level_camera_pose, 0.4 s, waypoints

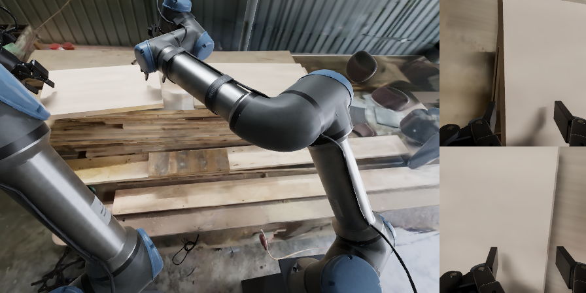R -208 555 691, -37 93 4, 88 34 33, 61. L -587 559 602, 29 93 23, 91 -34 23, 62. Camera 849, 7 82 57, 100 -9 0
R448639423463593504588534533061 L353640400529593523591466523062

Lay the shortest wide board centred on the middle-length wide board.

R446642422463593504588534533062 L355643401529593523591466523062
